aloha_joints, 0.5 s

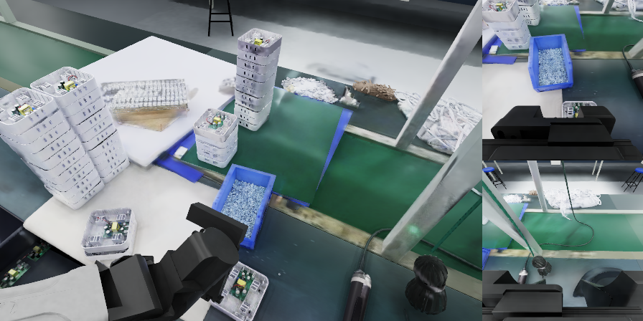R joints 1 73 72 -40 -1 0, 343 -274 229, 75 2 -66, 2 -100 -1, 74. L joints -32 62 27 -14 -22 -24, 241 183 50, 71 0 -70, -1 -100 0, 21. Camera 82 59 585, 61 31 -73, 47 -88 2
[-0.561, 1.082, 0.464, -0.240, -0.387, -0.413, 0.28, 0.012, 1.277, 1.254, -0.702, -0.012, 0.001, 1.00]

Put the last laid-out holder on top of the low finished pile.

[-0.558, 1.118, 0.443, -0.182, -0.385, -0.412, 0.28, 0.012, 1.277, 1.254, -0.702, -0.012, 0.001, 1.00]
